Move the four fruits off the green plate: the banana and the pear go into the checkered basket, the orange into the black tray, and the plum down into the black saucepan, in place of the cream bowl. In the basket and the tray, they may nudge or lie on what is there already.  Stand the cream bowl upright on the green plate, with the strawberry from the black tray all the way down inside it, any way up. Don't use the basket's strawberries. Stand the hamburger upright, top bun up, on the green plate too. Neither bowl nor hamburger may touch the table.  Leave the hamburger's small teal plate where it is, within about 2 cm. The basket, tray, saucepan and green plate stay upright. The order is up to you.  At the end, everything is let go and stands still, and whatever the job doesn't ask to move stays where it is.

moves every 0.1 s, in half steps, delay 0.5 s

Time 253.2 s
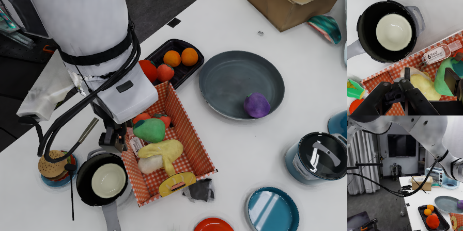C561 R470609296495599485512515598049e405491386

R502510482488512499500
R508494485492506499500
R508486485492504499500
R508484485492504499500
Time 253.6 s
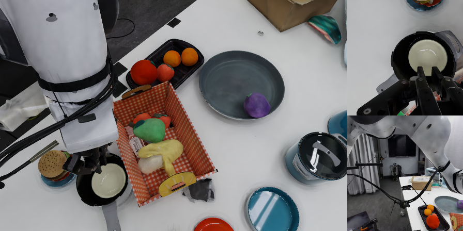C561 R458615283487595473534530589017e407494385

R506484485492504499500
R507488489494504499500
R505492493
R504496496
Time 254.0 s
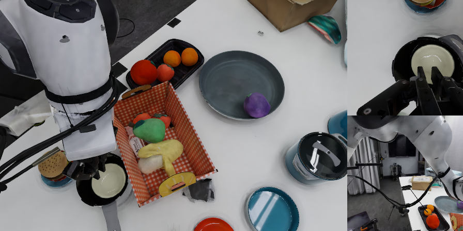C561 R457619282485595471538533586017e410496384

hold
hold
hold
hold
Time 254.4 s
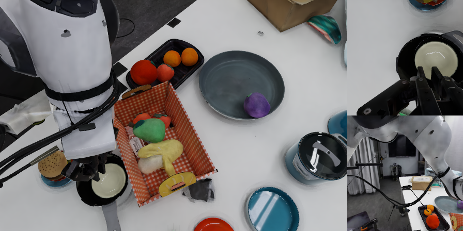C561 R458617281485594469540535585017e410496385

hold
R496524484
R494546468
R489568455500502500500
R486582449
R487580459
R491574471
R498548484
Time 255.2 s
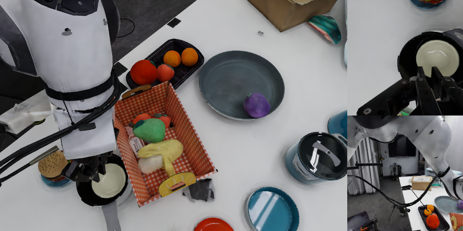C561 R458618280485594468540535584017e411497384

R505526493
R510508497
R510500499504502496500
R508500501504502496500
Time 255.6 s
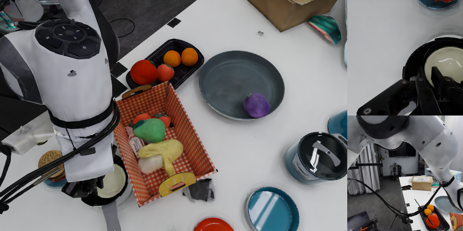C561 R454628274483593467541537584017e413504380

R506502503504502496500
R504504504504502496500
R502504504
hold
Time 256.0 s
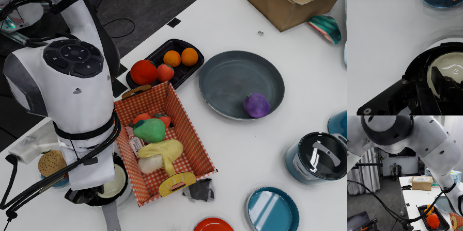C561 R453632273483593467540538584017e414507378

hold
hold
hold
hold
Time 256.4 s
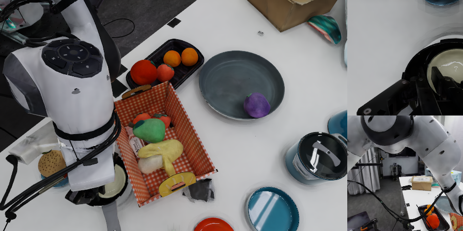C561 R454632273484593467541537583017e414507378

R502510500502500502500
R504520500502504500500
R502528502
R500532502
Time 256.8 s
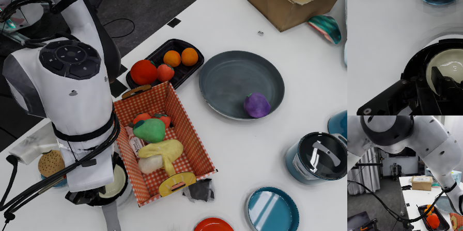C561 R454633273484593468542536583017e414507377

R498524500
R500514498
R502506498
R500506498
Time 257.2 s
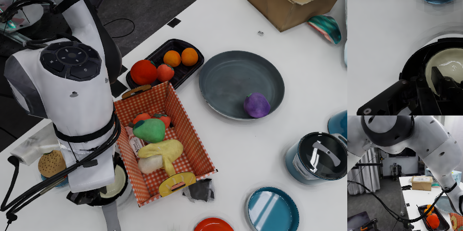C561 R455634273485594469542535584017e414508377

R500504500
R500506500
R500506500
R500506498
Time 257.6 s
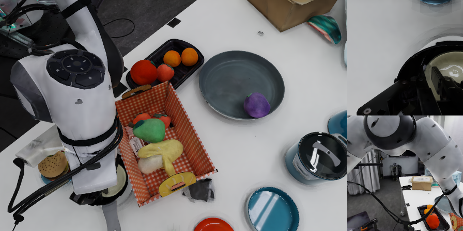C561 R454636273484594469543534584017e415510376

R500506498500502500483
R500506500500500500483
R500506500500500500486
R500508500500500500488
R498508500500500500488
R498508502500500500488
R498508502
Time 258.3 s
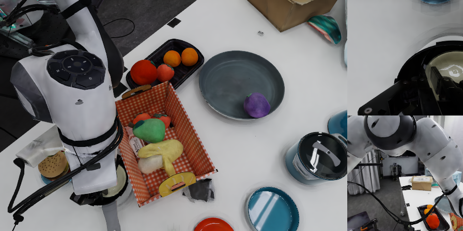C561 R455636273484594469543535583013e415510376

R498508502
R498508502
R498508502
R498508502
R498508502
R496488504
R493466507
R493446507
R491426507
R485402510502500502490
R477384513504500504493
R473346515505500506495
R472316515505498506500
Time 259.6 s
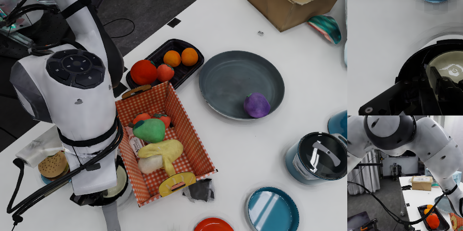C561 R455635273485594469543535583011e414509376

R481302528507498505500
R492302539510498503500
R526340570512498501497
R559378596516498498497
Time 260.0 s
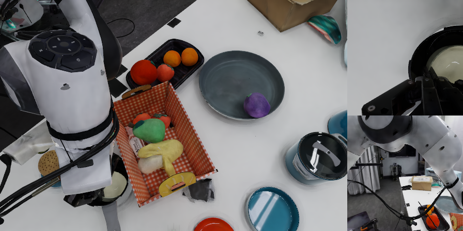C561 R456625271486594468545535582004e412504378

R596436622518500496497
R619476634519504494497
R626510637519508494497
R623530633519510494497
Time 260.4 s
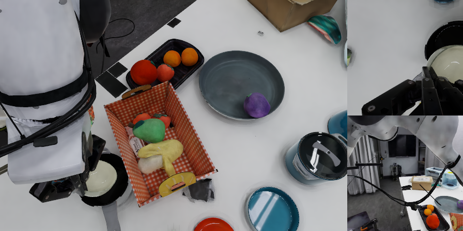C561 R456600271486594469547534581003e407494384

R621544625519510494497
R618552622519512492497
R618554620521512492497
R618554620521512492497
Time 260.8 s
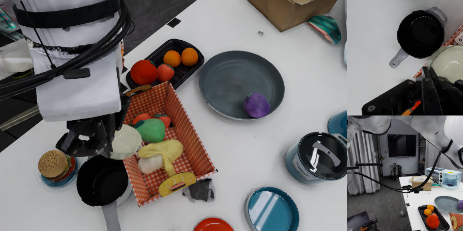C561 R472590286490597476549526584003e407490390

R620552619521512492497
R620550619519512492497
R622550621519510494497
R624552621517510494497
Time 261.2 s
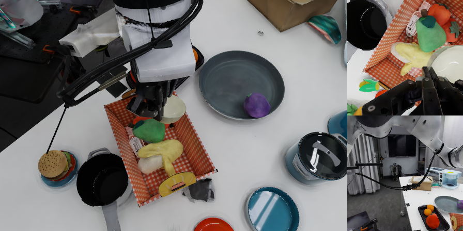C561 R492598307495599486554514583003e413493392

R626552621517510494497
R626554619515510494497
R623558613513508494497
R621560607511506495497
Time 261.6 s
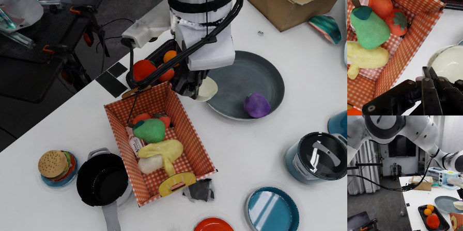C561 R511608325501600497559502581003e420500393

R598566582508504497497
R575572558506504499497
R540566530
R515558512
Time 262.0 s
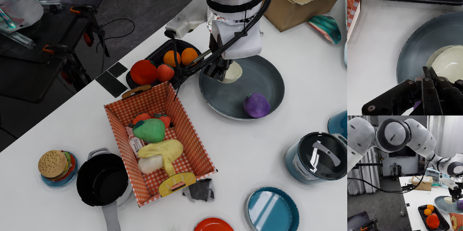C561 R530618345507600506563491578003e428510395

R504532502
R504508500
R500506502
R500506502
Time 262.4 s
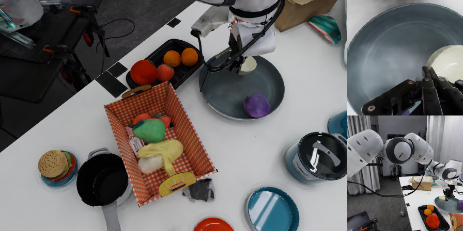C561 R544629358509599510564486575003e435521397

R498506502
R498506502
R498506504
R498506502
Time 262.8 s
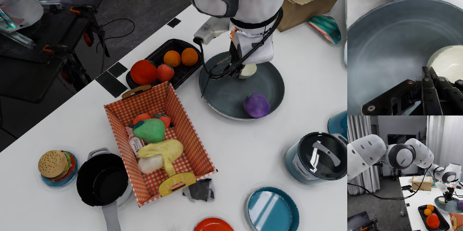C561 R545634359509599511565485575004e436527397

R498506502498498500520
R498506504498498500520
R498504502498498500519
R500496502498498500510
R496464502
R492434503496496500500
R492404485483484494500
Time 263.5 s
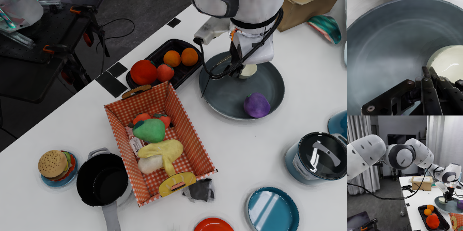C561 R545635359509599511565485575009e436527397

R492382467470472487500
R491396437456458485500
R487422415450450483500
R483456399448446484540
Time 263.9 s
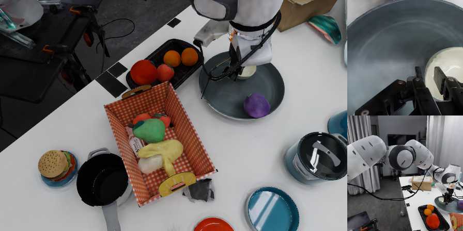C561 R545636359510599511565485575024e437527397

R484480391448446484540
R481492405456456489540
R479492424467466494540
R483490454480478498540
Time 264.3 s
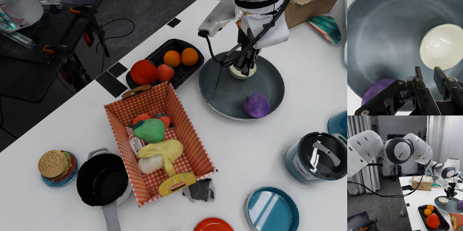C561 R550623353518598500555490583024e435521398

R485488477488484501536
R487488491492490503527
R488488497494492503519
R488488497494492503510
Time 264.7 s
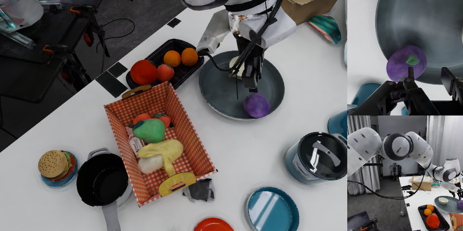C561 R552621338530594482536506593048e434518397

R488490497494492503500
R486490500494494503500
R486490502
R488490501
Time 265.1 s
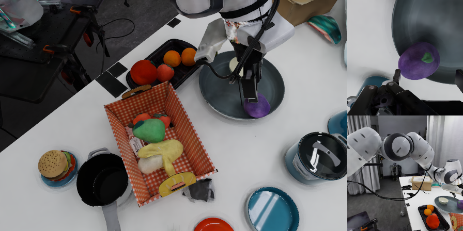C561 R551621334532592479531510594083e433518396

R490490501
R494494501
R496498500
hold
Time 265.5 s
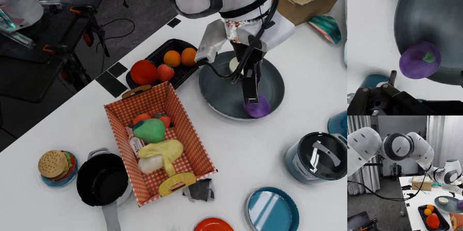C561 R551621333532592478529513595088e433517396

hold
R504502500
R504502500
R504502500
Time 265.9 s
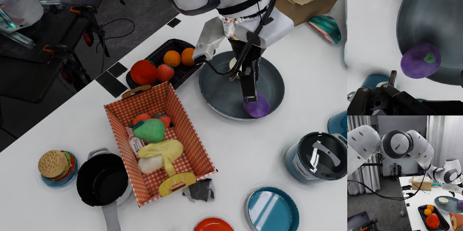C561 R549619334532592478528513595088e432515397

R504502500
R504502500
R504502500
R504502500
R504502500
R504502498
R504502498
R504502498
R515524490
R528546481502502500500
R536568476
R541582473
R534578476
R528568479
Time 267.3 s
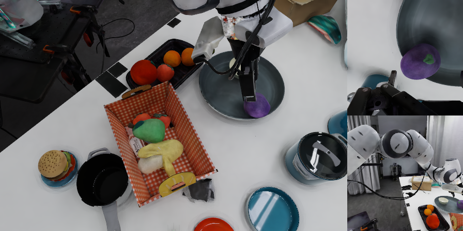C561 R549619334532592478528513595088e432516397

R520542484
R515520488
R511504491
R509498493
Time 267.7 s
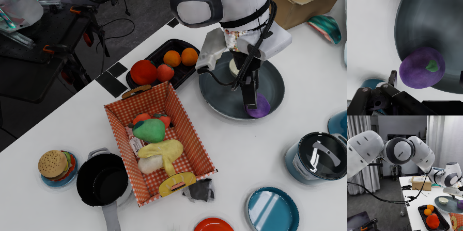C561 R552627332532592477528514595088e435523395

R505498493
R503500494
R502504496504504502460
R502504500504504500460
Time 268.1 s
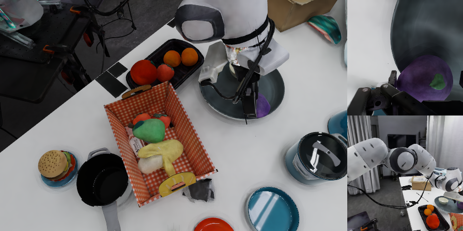C561 R554635331532592477527514595088e437531394

R502506504504502500460
R503504506504502500460
R501506506504502500460
R501506506502500500460
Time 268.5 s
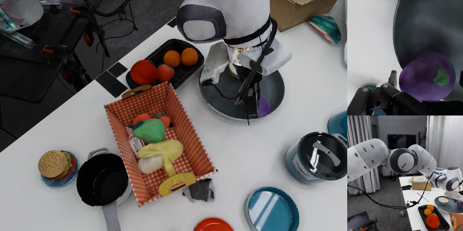C561 R555634330532592477528514595087e437532394

R501506506502500500460
R501504506
R498504504
R498504504
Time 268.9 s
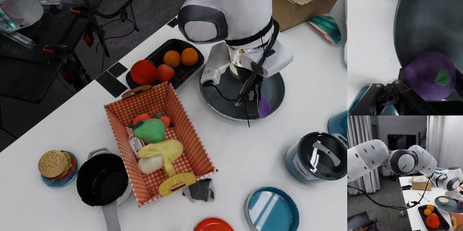C561 R555634329531592477529514595067e437533393

R498504504
R498502504
R498502502
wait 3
R494474503
R489446505
R474396499502500504490
R458350489503500506490
R416328467505498511490
R378324451508498513490
R340356437510496515490
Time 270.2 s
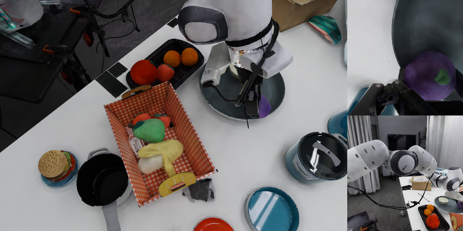C561 R555634330532592478529512595067e436533393

R317386432510494517490
R305422429510494519490
R301442432510494519490
R303458433510494519490
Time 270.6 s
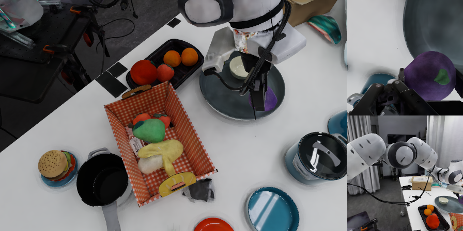C561 R553619327530593479530511595067e433524393

R305464433510494517490
R307466431510494517490
R307466429510494515490
R309468427510494515490
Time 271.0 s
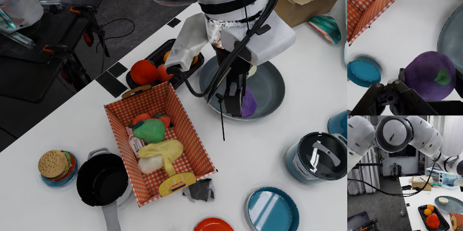C561 R531604314522596484529509595067e423507389

R310470424510496515490
R314488422508496513490
R320504419508496513490
R349534430505496509490
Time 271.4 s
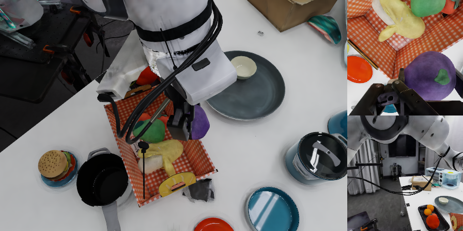C561 R504602301513599491527505596067e413499384

R379558439503496510490
R421566462501496506490
R452564483
R477536489
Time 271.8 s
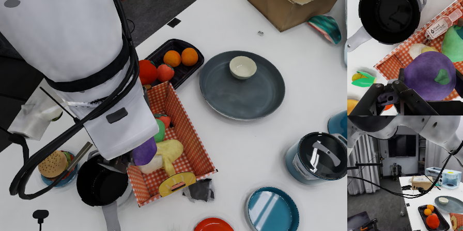C561 R478602289505600497526501597067e405497380

R487510487494498499490
R490490485492498499490
R492480483492498499490
R492480483492498499490
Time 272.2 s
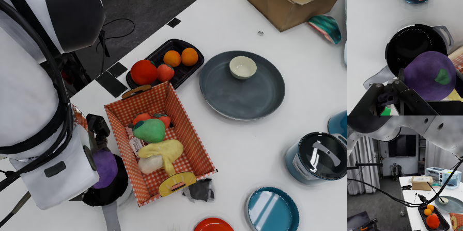C561 R460611282500600502525498597067e402499375

R492480481492498499490
R490480485492498499490
R489484491
R492488499
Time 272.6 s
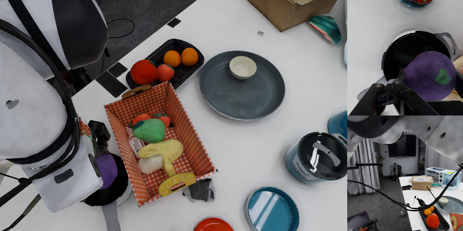C561 R459617283499600504525497597067e402501373

R494496505
R497500506
R499504506
R498504502
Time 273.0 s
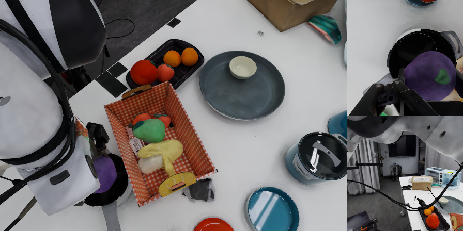C561 R459615280500600501524499597067e402500373

hold
hold
hold
hold
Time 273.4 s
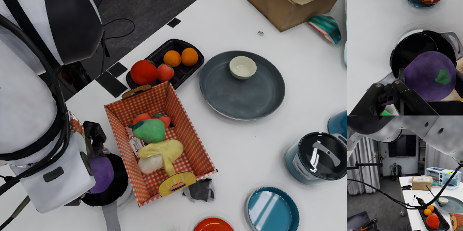C561 R458614281500600500524500597067e402499374

hold
R505518493
R507538489500498500490
R507558489
R509574489
R509582491
R509580491
R509572495
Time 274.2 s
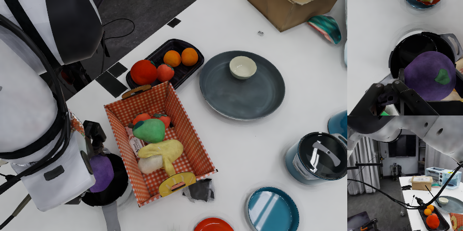C561 R458614281500600500524500597067e402499374

R508562497
R510544497
R512528497
R512516497
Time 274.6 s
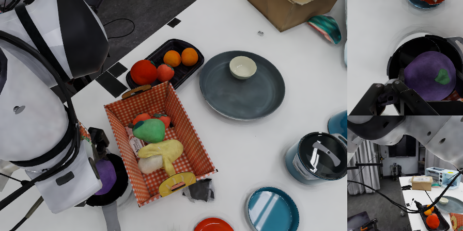C561 R457623281500600499523501597067e403502373

R514512496
R514510496502498498514
R512510497502498498510
R509508495502500498510
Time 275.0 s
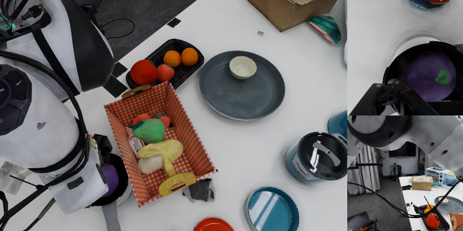C561 R457630281499600499523501597067e405506371

R507504493500500498505
R503502494
R502500496
hold
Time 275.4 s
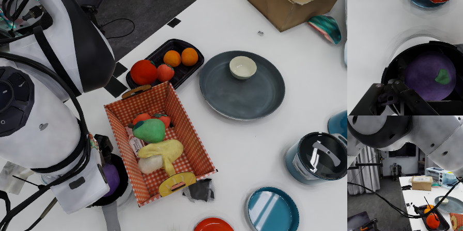C561 R457631281499600499523501597069e405506371

hold
hold
hold
hold
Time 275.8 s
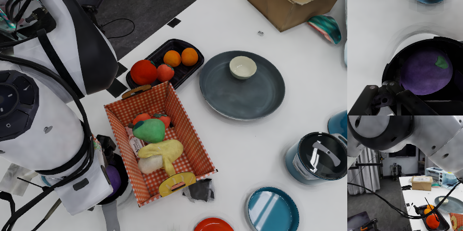C561 R458632281500600499522501597077e405507370

hold
R497472506
R493446509
R481410514500500498500
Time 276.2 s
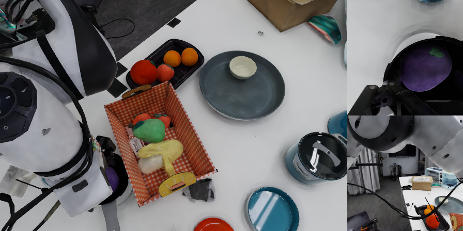C561 R458632280501600499522500597077e405507370

R468378520500502496500
R431390534501502494500
R401414549503502492500
R366472563505502487511
R347518569502504486511
R347546573500504486509
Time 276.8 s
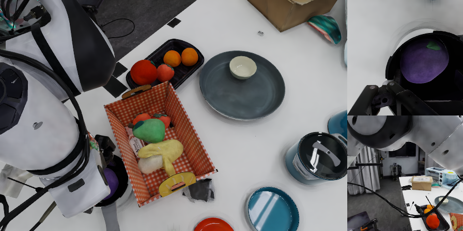C561 R459626279502600497522502597077e404505371

R356552578499504488500
R388538575499502490500
R417520570499500492500
R452500556
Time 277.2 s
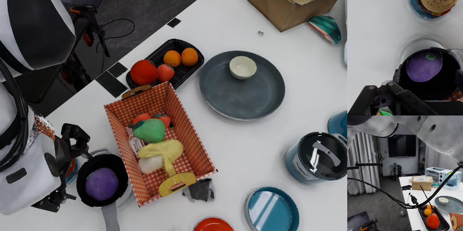C561 R448615279507600497523501597083e396495375

R477488543
R491482531
R497482527
R496486523
